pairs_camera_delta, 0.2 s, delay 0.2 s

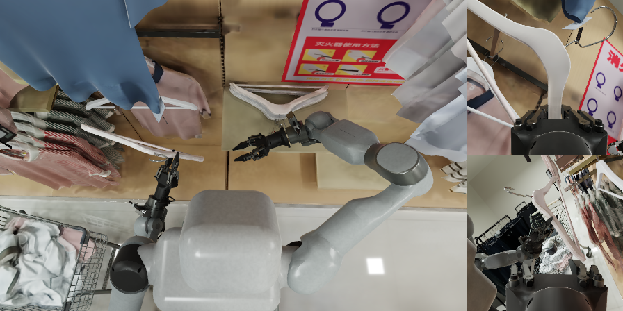R 8 -4 1117, -93 33 16, -8 -61 79, 64. L -207 -6 1111, 33 -94 -11, 77 34 -54, 24. Camera 1312, -1 -34 -94

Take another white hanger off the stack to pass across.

R: position x=+0 y=+0 z=+0 rotation rx=+0.0 ry=+0.1 rz=-0.1 grip=+1 | L: position x=-76 y=-56 z=-2 rotation rx=-14.6 ry=+17.8 rz=-16.2 grip=-24
